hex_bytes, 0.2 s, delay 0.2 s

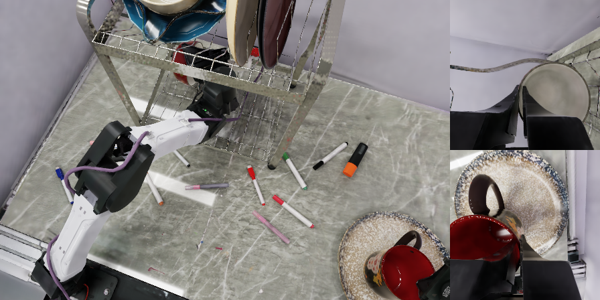R 421 660 -54, 27 87 41, 84 0 -55, 8. L -87 596 486, -32 -3 95, 16 98 9, 8. Camera 760, 0 94 34, 100 0 0

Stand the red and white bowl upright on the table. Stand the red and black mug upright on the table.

7B57327DE8047DB80BFFF7CC7C872B80A8057F2FFF
